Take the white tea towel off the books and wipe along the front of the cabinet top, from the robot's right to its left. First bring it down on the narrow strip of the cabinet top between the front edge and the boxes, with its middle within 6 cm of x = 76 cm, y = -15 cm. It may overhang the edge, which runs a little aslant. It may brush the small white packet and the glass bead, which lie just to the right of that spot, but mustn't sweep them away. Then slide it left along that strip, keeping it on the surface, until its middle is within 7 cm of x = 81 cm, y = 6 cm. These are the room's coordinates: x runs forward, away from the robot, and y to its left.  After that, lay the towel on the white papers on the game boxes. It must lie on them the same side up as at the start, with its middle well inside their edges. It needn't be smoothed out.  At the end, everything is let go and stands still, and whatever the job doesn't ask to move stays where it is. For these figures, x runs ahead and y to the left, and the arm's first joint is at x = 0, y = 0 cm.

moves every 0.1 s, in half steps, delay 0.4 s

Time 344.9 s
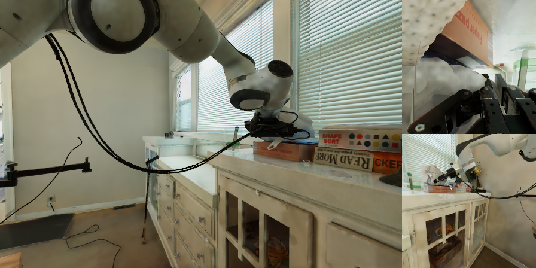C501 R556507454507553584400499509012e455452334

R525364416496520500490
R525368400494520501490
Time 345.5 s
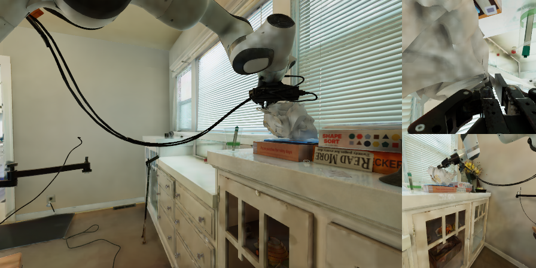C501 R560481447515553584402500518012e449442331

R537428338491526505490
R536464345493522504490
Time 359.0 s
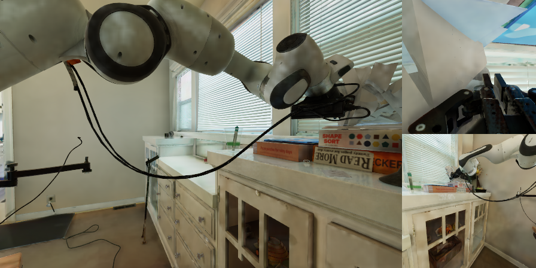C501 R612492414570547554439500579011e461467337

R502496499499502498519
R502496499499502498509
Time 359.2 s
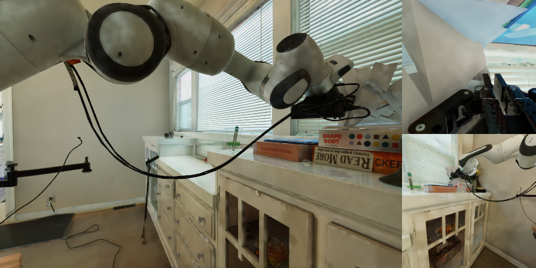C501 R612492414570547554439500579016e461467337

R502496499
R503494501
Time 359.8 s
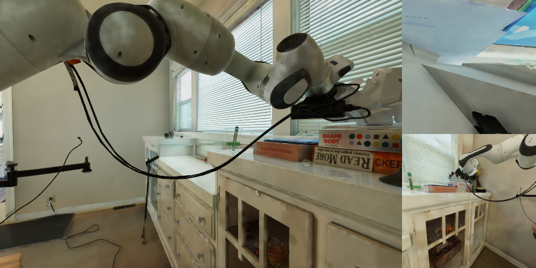C501 R612493414570548554439500579050e461467337

hold
R499482498
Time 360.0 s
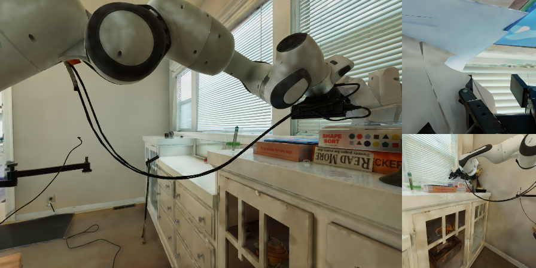C501 R612492413570548553439501579050e461467337

R497468495
R490444489
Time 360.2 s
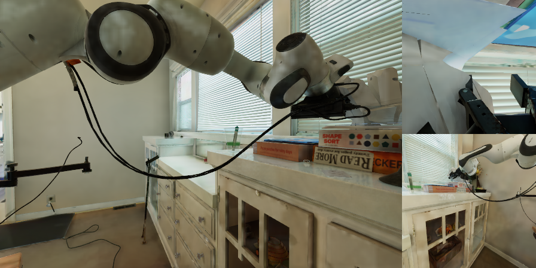C501 R612492414570548553439501579050e461466337

R482430487
R465426475496500506500
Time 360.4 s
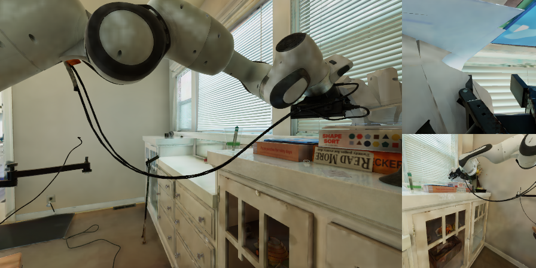C501 R612492414570548553439501579050e461466337

R446432464492500511500
R420436444486502521500
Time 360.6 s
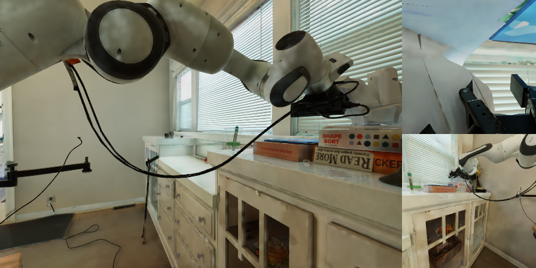C501 R612490414571547553440501580050e461465337

R399438428480504528500
R382444416477504534500
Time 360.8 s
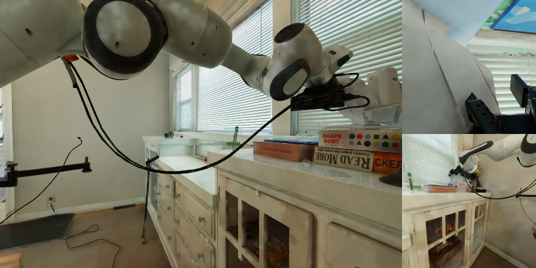C501 R612483413572545553440501580050e460463336

R371450413476506537500
R378466423477504534500
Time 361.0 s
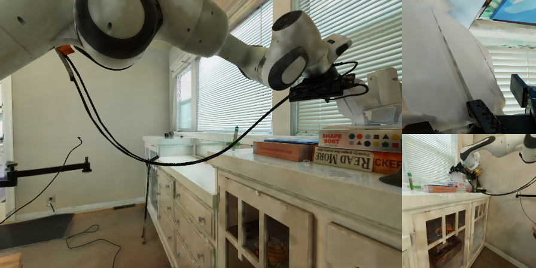C501 R611478412572545553440501580050e458459336

R391482436479504529500
R422502461485502519500
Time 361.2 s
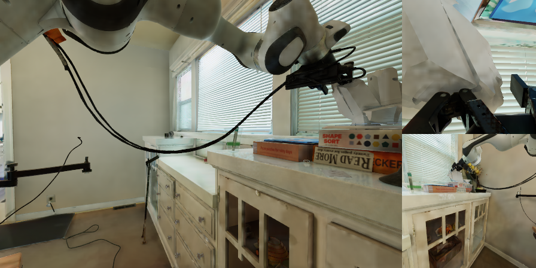C501 R605471407570552550441501581050e453448333

R449518483490500512500
R468526498493498508500
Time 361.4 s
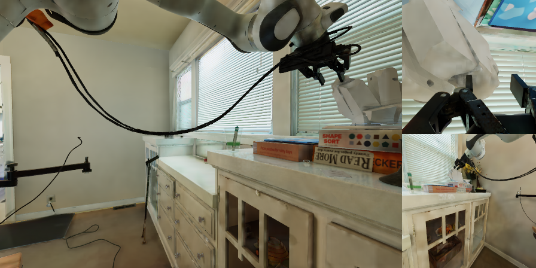C501 R598465400566559546443500582050e446439330

R480528505494498505500
R484522508493496504500
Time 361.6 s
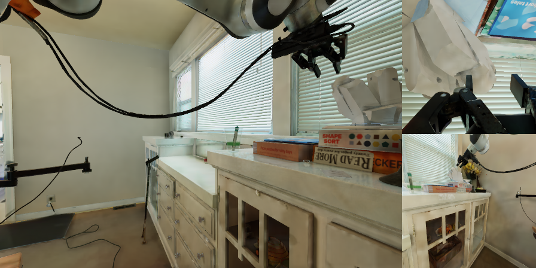C501 R591461395563565543444500583050e441433327

R487514509495496503500
R487508509
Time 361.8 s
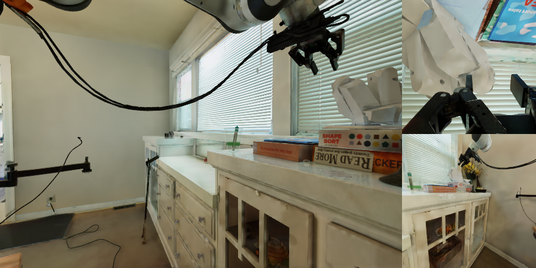C501 R588460393562567541445499583050e438430326

R492502506
R495498503
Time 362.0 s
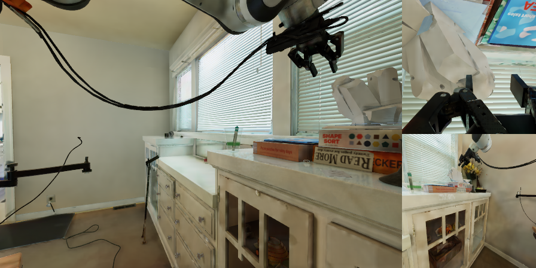C501 R588462393561568541445499583050e438430326

R496498502
hold
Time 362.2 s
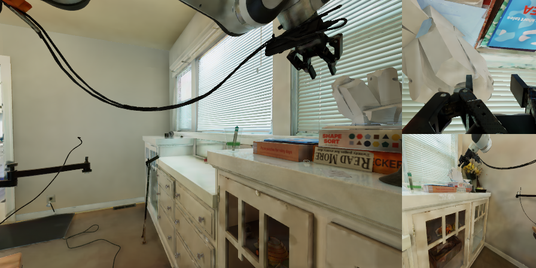C501 R587463393560569540444500583050e438430326

hold
hold
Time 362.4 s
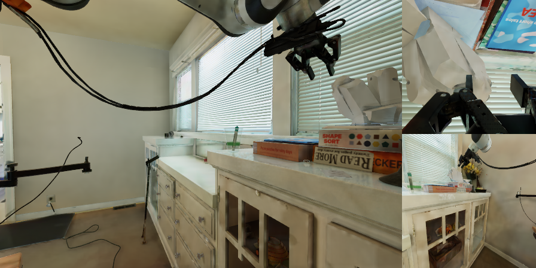C501 R587464394560569540444500583050e438430326

hold
hold
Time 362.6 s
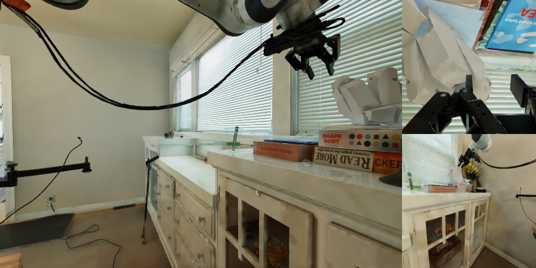C501 R586463394560570540444501583050e437429326

hold
R504500498
